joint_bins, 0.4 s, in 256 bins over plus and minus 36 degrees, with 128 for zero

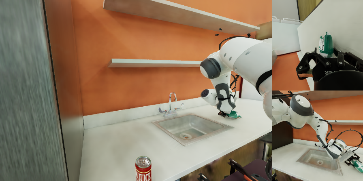R joints -14 54 -38 -93 -63 159 26, 495 -615 169, -7 -83 -56, -1 56 -83, 72. Camera -49 456 513, 92 -37 -13, -38 -93 -4

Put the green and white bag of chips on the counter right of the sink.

129 128 127 127 130 129 127 210
